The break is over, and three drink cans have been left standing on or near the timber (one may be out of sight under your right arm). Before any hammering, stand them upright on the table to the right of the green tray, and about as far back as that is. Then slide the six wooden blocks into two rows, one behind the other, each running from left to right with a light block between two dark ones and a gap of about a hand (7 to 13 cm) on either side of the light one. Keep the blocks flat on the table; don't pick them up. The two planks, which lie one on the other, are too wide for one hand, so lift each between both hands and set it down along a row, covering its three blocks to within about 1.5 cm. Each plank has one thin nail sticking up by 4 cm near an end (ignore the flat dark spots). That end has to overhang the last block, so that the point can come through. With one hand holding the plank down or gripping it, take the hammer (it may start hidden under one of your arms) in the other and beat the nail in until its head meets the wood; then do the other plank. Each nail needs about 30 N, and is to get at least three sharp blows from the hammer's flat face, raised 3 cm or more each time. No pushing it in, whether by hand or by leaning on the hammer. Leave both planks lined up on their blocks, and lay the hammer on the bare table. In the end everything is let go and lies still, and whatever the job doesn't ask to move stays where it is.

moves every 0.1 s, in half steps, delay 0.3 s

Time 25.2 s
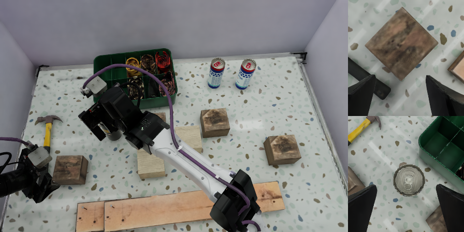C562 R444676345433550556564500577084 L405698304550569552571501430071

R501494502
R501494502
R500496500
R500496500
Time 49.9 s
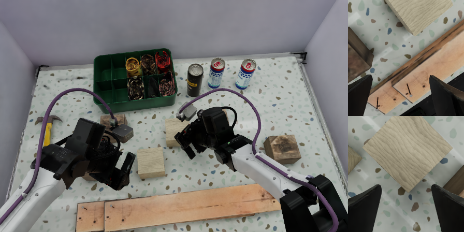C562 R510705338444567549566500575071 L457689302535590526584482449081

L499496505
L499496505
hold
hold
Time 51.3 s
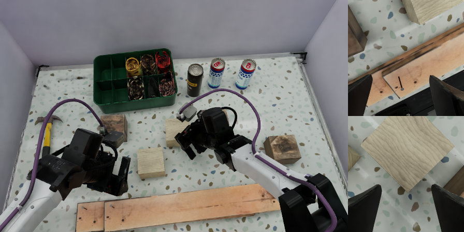C562 R510708338444568548565500576071 L454691293531591527593477473081

R445516532495508499500 L491570448485478497500
R441518525495506499500 L494552473488488500500
R439520519496504500500 L498532489496494500500
R448520514 L502516499
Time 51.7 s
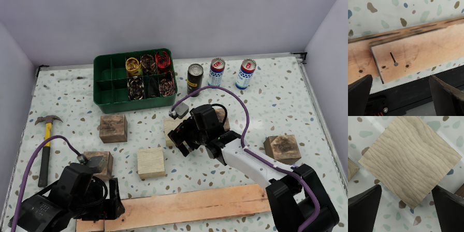C562 R505709342446569547566500576071 L452697278530590531595469498081

R454520513 L503510501
R464522509 L501510497
R469520506 L500512496
R472522504 L500510496
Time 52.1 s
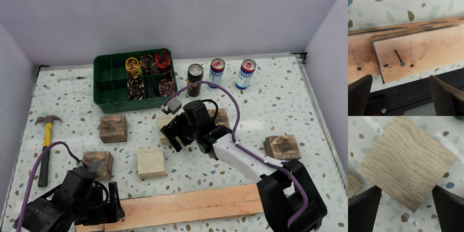C562 R500709345446569548566500575071 L452701276529591529595469504081

R474522503 L499506498
R474522503
R474522503
R476520502
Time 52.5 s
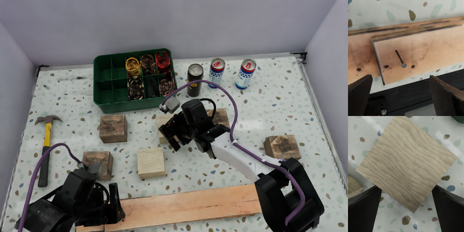C562 R499709345446570548567500575071 L452702276529591529595469504081

R486520499
R489516497
R489514497
R491512496
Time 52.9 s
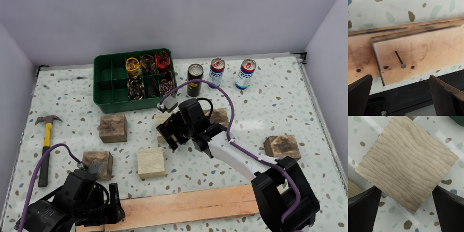C562 R497710346447570548567500574071 L452702276529591529595469503081

R494508497
R495500496
R495498496
R495498496
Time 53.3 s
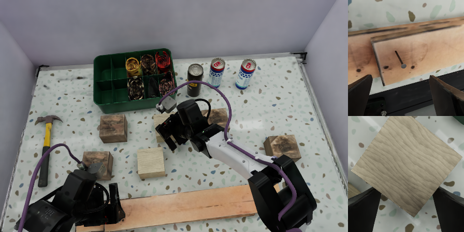C562 R496712346448570548568500573071 L452702276529591529595469503081

R497498495
R497498495
R497498495
R497498495
R495498496
R495498496
R497498495
R525480472494498497500
R555460447488500495500
R575420450484512493500
R594380462483526491500
R630376489483550491500
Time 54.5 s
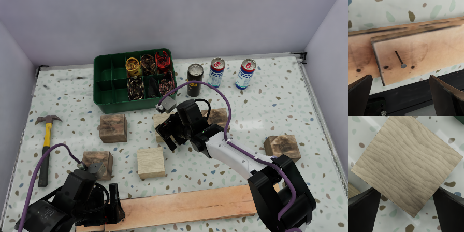C562 R496712346447570547567501574071 L452702276529591529595469503081

R666396499480568489500
R705428504473584485500
R724450504469592483500
R727472501463594480500
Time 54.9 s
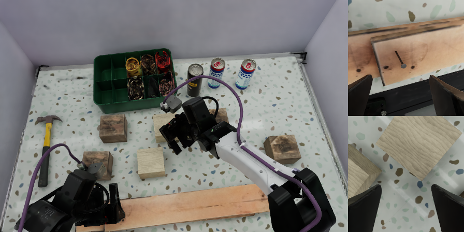C562 R501700338447574542570509571071 L452702276529591529595469503081

R727482494462594478500
R726482487461594476500
R727486477458594476500
R724486472458594476500
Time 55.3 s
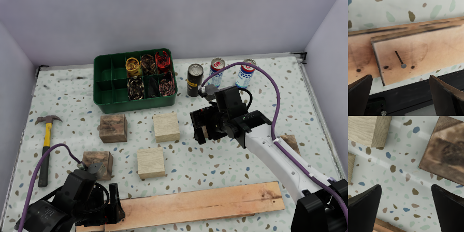C562 R526695339464582544590518540071 L452702276529591529595469503081

R722492469455592475500
R721508467454590476500
R719514464452590477500
R707522463455582478500
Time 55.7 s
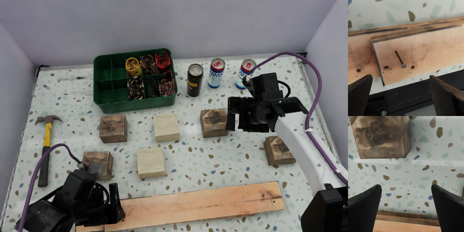C562 R553692341483590540598519498071 L452702276529591529595469503081

R697524465459576477500
R663528462465560479500
R634528460470546480500
R594516455476530482500
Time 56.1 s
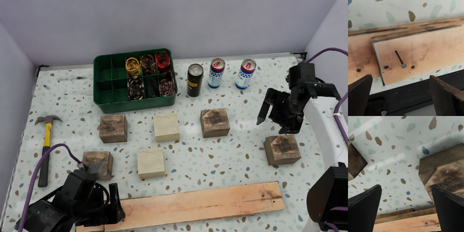C562 R580694343497596527590514458071 L452702276529591529595469503081

R570500457482520480500
R554490462485514481500
R551486464486512480500
R551488464486512480500
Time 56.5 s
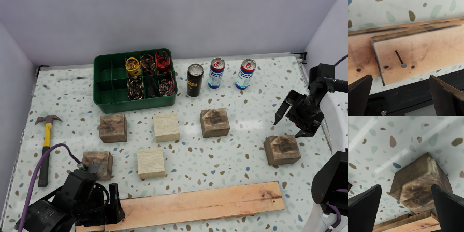C562 R594700343502598518580509441071 L452702276529591529595469503081

R551490464486512480500
R545490467487510482500
R541490474491508484500
R532492484495506487500
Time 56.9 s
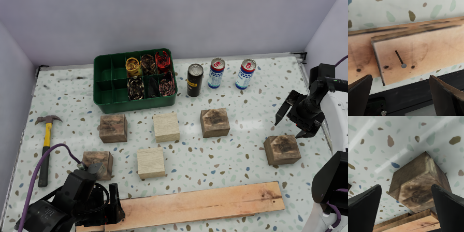C562 R594700342503599517580508440071 L452702276529591529595469503081

R520494491497504490500
R510494497499500494500
R503494501
R498496504
